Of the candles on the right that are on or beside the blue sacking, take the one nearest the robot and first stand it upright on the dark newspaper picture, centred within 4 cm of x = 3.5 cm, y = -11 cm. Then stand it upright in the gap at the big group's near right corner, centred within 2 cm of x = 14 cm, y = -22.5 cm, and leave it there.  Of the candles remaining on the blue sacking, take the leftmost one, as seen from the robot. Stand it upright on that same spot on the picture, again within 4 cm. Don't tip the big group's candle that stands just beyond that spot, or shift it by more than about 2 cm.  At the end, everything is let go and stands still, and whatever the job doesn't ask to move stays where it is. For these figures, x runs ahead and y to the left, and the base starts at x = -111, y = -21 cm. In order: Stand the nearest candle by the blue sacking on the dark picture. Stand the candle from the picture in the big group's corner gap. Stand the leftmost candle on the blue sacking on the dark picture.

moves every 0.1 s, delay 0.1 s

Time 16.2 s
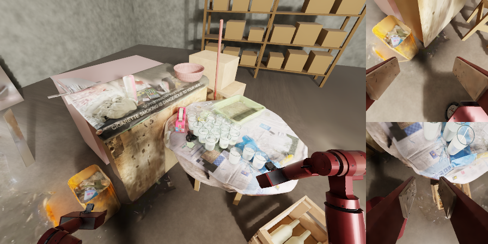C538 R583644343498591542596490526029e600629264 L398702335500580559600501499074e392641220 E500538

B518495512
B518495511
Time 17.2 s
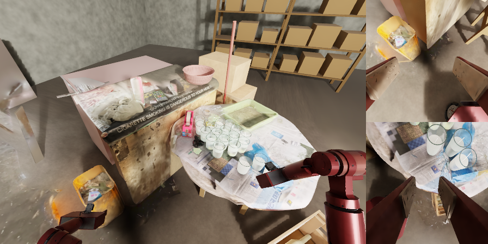C538 R583644343498591542596490526029e600629264 L398702335500580559600501499074e392641220 E500538

B518495511
B519495511
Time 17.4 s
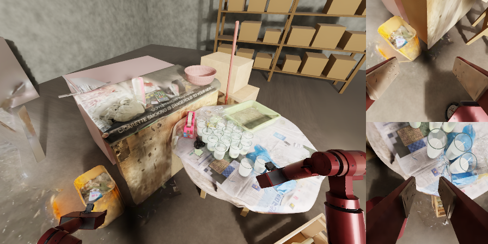C538 R583644343498591542596490526029e600629264 L398702335500580559600501499074e392641220 E500538

B519496512
B519496512
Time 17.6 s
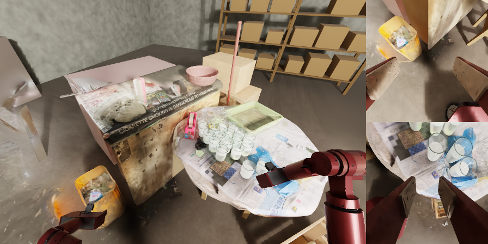C538 R583644343498591542596490526029e600629264 L398702335500580559600501499074e392641220 E500538

B518496512
B518495512
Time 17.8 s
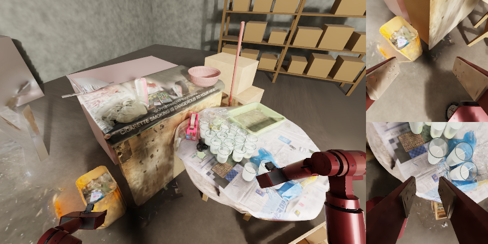C538 R583644343498591542596490526029e600629264 L398702335500580559600501499074e392641220 E500538

B518495511
B518495512
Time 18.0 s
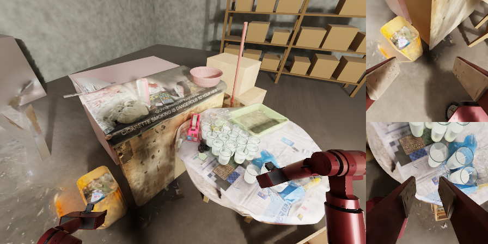C538 R583644343498591542596490526029e600629264 L398702335500580559600501499074e392641220 E500538

B518495512
B518495512
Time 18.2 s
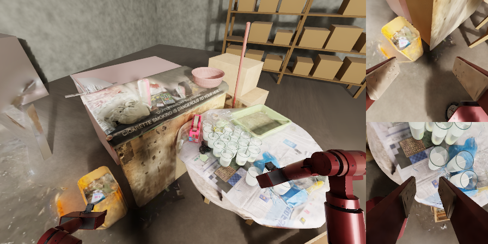C538 R583644343498591542596490526029e600629264 L398702335500580559600501499074e392641220 E500538

B518495512
B519496511
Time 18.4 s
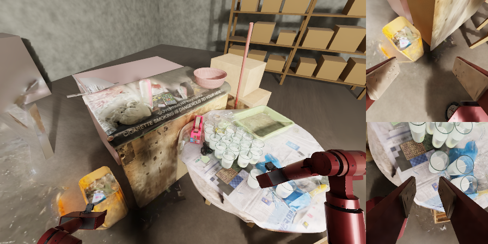C538 R583644343498591542596490526029e600629264 L398702335500580559600501499074e392641220 E500538

B519496511
B519496511
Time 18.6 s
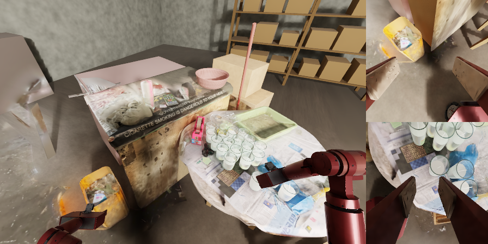C538 R583644343498591542596490526029e600629264 L398702335500580559600501499074e392641220 E500538

B514497509
B509498505
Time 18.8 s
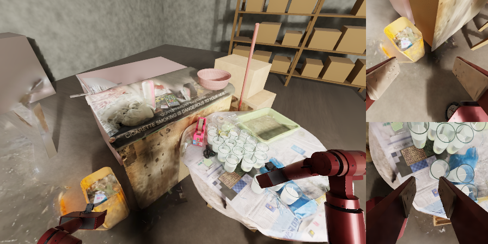C538 R583644343498591542596490526029e600629264 L398702335500580559600501499074e392641220 E500538

hold
hold
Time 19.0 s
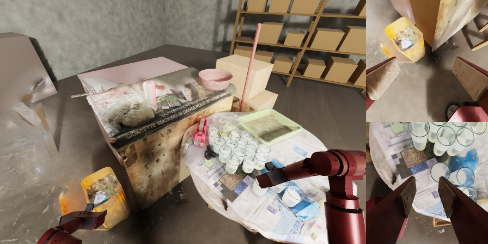C538 R583644343498591542596490526029e600629264 L398702335500580559600501499074e392641220 E500538

hold
hold
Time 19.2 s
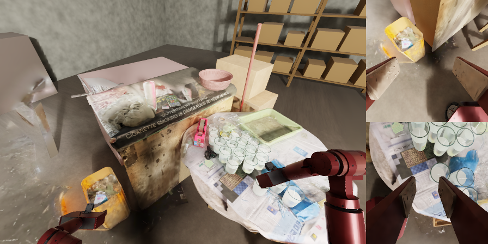C538 R583644343498591542596490526029e600629264 L398702335500580559600501499074e392641220 E500538

R502510505
R504519509
R505526511
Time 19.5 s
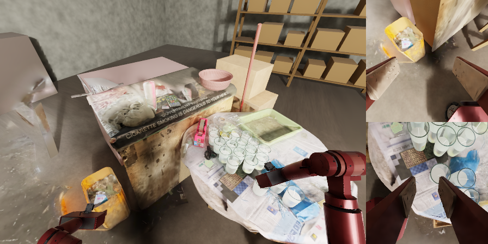C538 R584647344498591542596490526029e600629263 L398702335500580559600501499074e392641220 E500538

R506531512
R505525509
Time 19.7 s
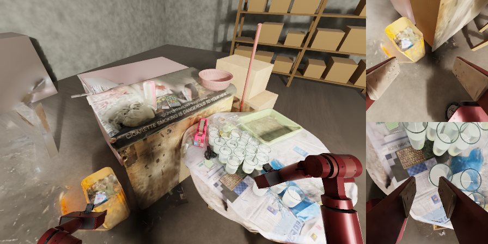C538 R585653347498591542596490526029e600630261 L398702335500580559600501499074e392641220 E500538

R504518507500499501500
R502510505
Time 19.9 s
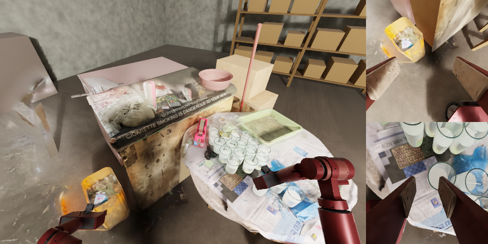C538 R586658349498591542596490526029e601631260 L398702335500580559600501499074e392641220 E500538

R501504501
Re495501498
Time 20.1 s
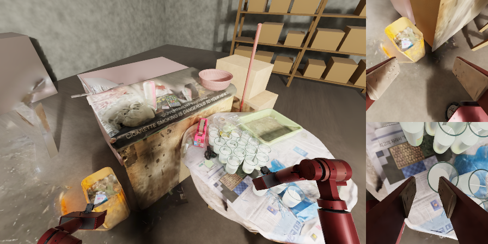C538 R586660350497591542596490527029e601631259 L398702335500580559600501499074e392641220 E500538

Re494501499
hold
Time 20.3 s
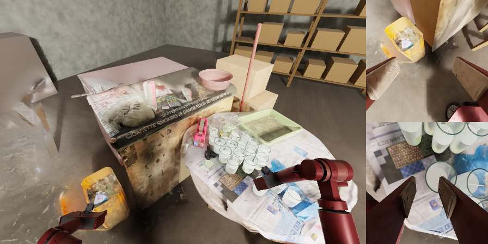C538 R587660350498591542596490527029e601631259 L398702335500580559600501499074e392641220 E500538

hold
hold
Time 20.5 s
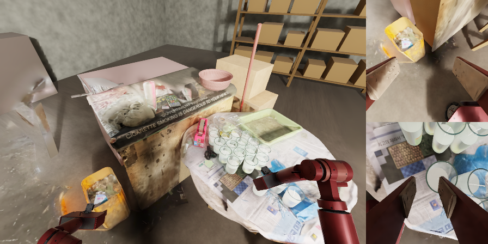C538 R587660350497591542596490527029e600632259 L398702335500580559600501499074e392641220 E500538

R500508504
R499516508
R499521510500501499500
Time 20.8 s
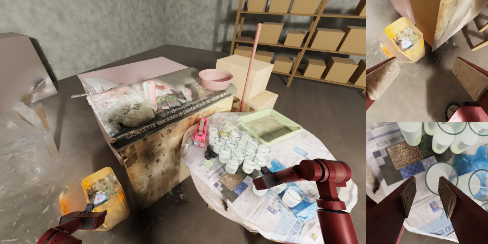C538 R587662351497591542596490527029e600632259 L398702335500580559600501499074e392641220 E500538

R499524511
R499520509
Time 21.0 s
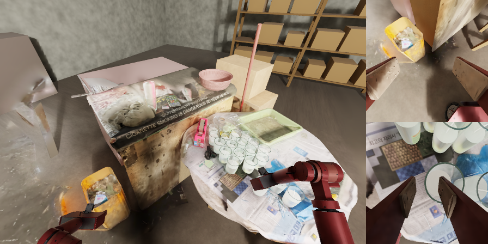C538 R587667353498591542596490526029e599632259 L398702335500580559600501499074e392641220 E500538

R499515507
R499507504500500500470
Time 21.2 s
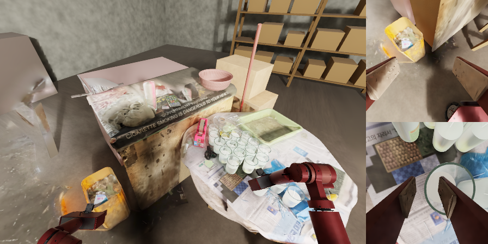C538 R587671355499591542596490526029e599632259 L398702335500580559600501499074e392641220 E500538

R500501500500500500470
R500500500500500500493
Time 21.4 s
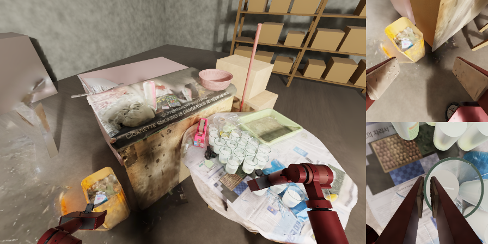C538 R587673355499591542596490526007e599632259 L398702335500580559600501499074e392641220 E500538

R500500500500500500493
R500500500500500500493
